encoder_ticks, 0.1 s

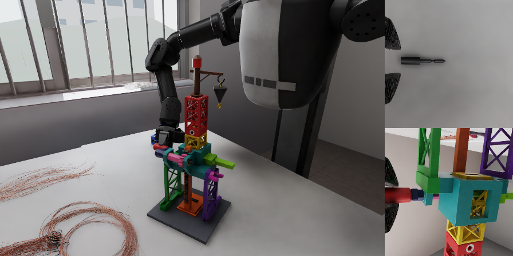R joints 115 -130 -53 -96 28 21 -66, 425 -87 176, 59 77 23, -25 -9 96, 21. L joints 20 116 -87 -133 73 -32 24, 26 435 66, 25 -3 -97, -12 -99 0, 30. Camera 712 435 479, -57 -73 -38, -79 61 1
3361,567,1449,957,2370,2282,1297,21,2273,3364,1060,530,2875,1681,2319,30

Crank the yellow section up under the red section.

3374,547,1444,990,2360,2275,1286,6,2273,3364,1060,530,2875,1681,2319,30
